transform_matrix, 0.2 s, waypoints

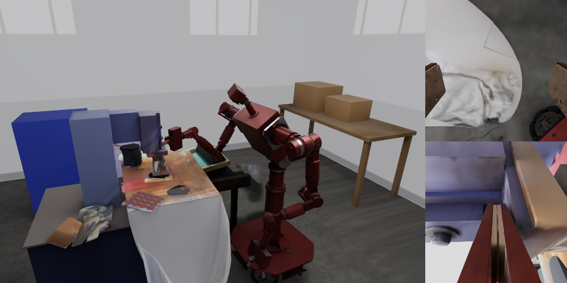R 734 -199 187, 90 42 -4, -4 -2 -100, 0. L 432 396 -396, 34 -1 -94, 0 -100 1, 74. Base. Head -22 55. Camera 1134 1386 788, -40 -85 -34, -91 42 0
right matrix: 0.425 -0.041 0.904 0.734 -0.905 -0.019 0.425 -0.199 0.000 -0.999 -0.045 0.187; gripper: 0.000
left matrix: 0.939 -0.004 0.344 0.432 0.001 -1.000 -0.014 0.396 0.344 0.014 -0.939 -0.396; gripper: 0.074
base: 0.000 0.000 0.000
head: -0.385 0.959

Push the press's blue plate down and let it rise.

right matrix: 0.425 -0.041 0.904 0.735 -0.905 -0.019 0.425 -0.197 0.000 -0.999 -0.045 0.180
left matrix: 0.939 -0.005 0.344 0.432 0.000 -1.000 -0.015 0.396 0.344 0.014 -0.939 -0.396
base: 0.000 0.000 -0.002
head: -0.382 0.958
